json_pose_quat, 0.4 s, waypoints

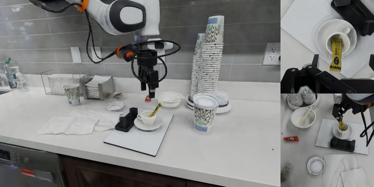R 585 -255 150, 0 0 -100, 57 82 0, 88. Camera 130 -571 356, 74 58 -34, 60 -80 -3
{"arm": {"position": [0.585, -0.255, 0.150], "rotation": [0.001, -0.300, -0.954, -0.001], "gripper": 0.088}}

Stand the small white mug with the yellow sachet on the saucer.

{"done": true}
